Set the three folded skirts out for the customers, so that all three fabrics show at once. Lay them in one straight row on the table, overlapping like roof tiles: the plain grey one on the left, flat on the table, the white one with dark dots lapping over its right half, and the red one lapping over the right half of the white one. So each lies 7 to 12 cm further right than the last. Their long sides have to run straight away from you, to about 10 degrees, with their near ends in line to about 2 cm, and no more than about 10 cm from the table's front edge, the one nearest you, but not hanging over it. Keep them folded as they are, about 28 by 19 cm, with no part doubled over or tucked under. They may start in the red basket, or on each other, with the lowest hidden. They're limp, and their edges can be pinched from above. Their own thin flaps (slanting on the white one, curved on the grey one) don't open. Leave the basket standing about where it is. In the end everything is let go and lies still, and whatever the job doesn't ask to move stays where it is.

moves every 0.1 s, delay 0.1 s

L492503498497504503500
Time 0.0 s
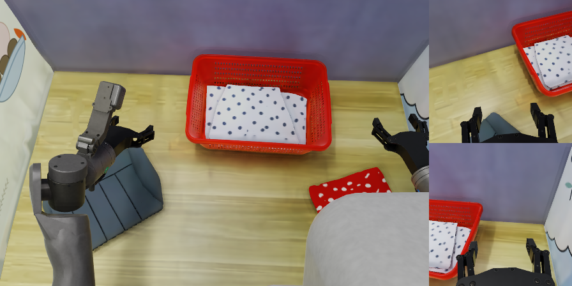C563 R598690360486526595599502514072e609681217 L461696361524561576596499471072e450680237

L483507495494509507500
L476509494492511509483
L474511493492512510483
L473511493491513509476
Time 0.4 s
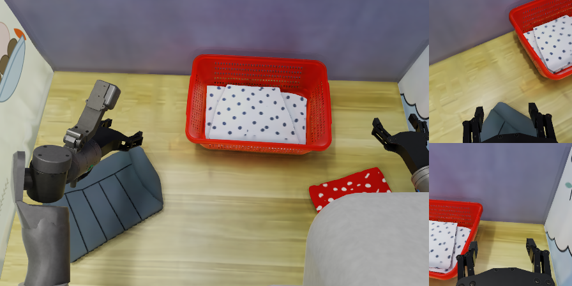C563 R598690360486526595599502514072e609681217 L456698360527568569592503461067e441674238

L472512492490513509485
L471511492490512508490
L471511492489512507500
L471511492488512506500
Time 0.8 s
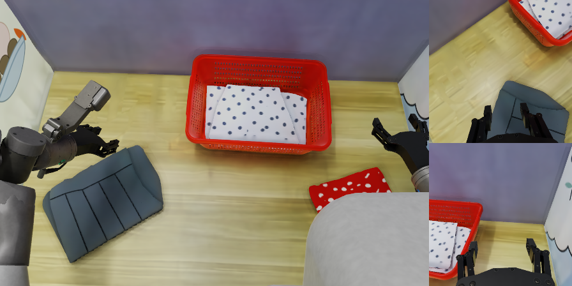C563 R598690360486526595599502514072e609681217 L444703356530580552581507441043e426659244

L471510493488512505500
L472510493487512504500
L473509494487511503500e490471530
L483504498493506502500e493477519
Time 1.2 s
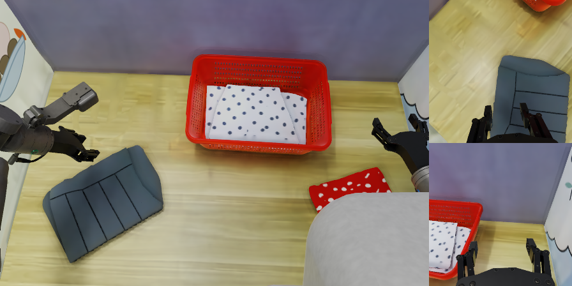C563 R598690360486526595599502514072e609681217 L434708353533589531568500427043e419647253

L483502498493506502500
L485505496491508501500
L487504499492506501500
L490502500494505501500
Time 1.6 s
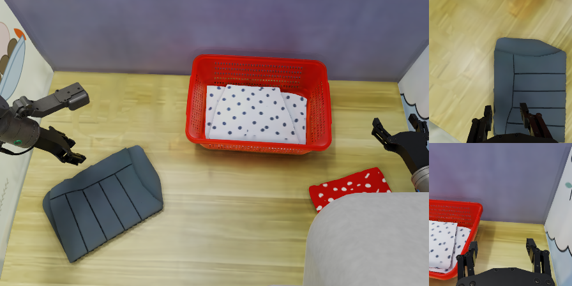C563 R598690360486526595599502514072e609681217 L428710351533593516561492421043e419641261

L489502498495505501500
L489501498495504501500
L491501498495503501500
L491500499496503502500
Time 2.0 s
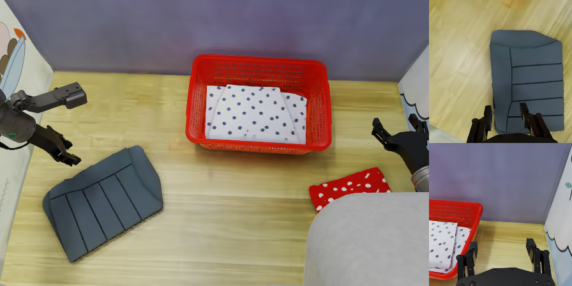C563 R598690360486526595599502514072e609681217 L425712350534594507555486418043e418634269

L491501499496503502500
L493502499496504501500
L494501499497503501500
L496499500
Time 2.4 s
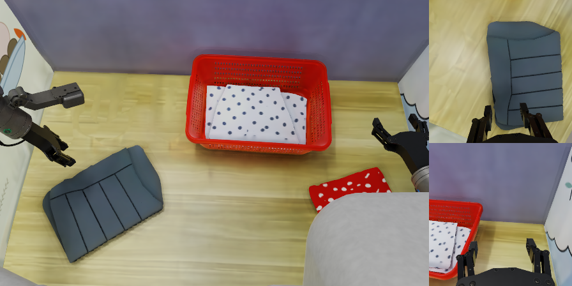C563 R598690360486526595599502514072e609681217 L422712350532595501552483416043e419628274

L500499500
hold
hold
hold
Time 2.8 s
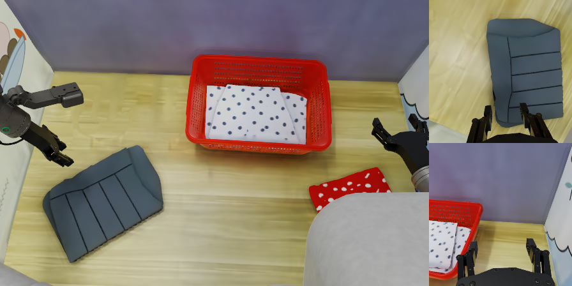C563 R598690360486526595599502514072e609681217 L422712350532595500551483416043e420627275

L504515502500499500500
L507527504
L507527502
L506522502
L505519503500499500500
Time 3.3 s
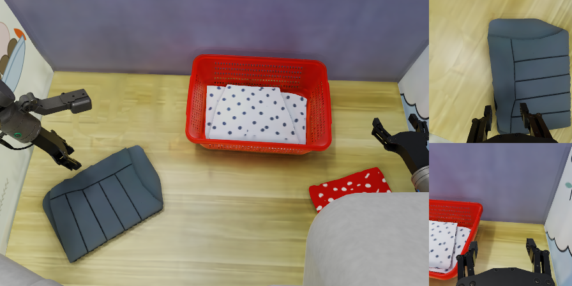C563 R598690360486526595599502514072e609681217 L424720351532595500552483416043e422630278

L505518502
L503514502
L503512502e503499506
L502508502501499500500e502496505
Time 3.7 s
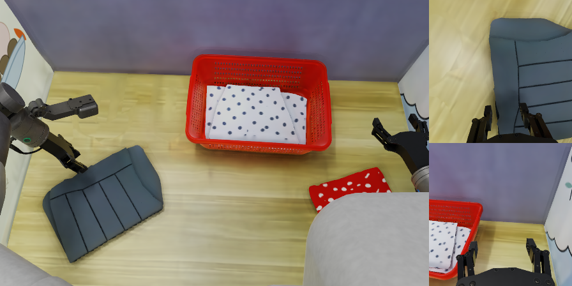C563 R598690360486526595599502514072e609681217 L426727352532595500553482417043e423633280

L499507500
L500506500
L501507501
L502508500
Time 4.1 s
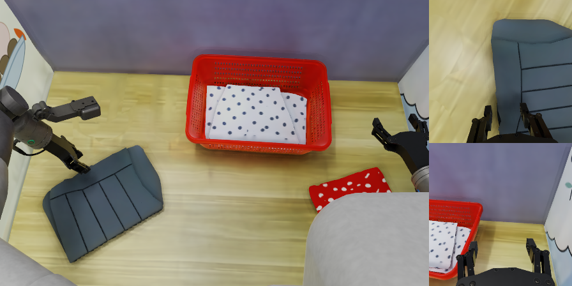C563 R598690360486526595599502514072e609681217 L426729352532595501553483417043e424632281

L502508500
L501505499
L500503499
hold
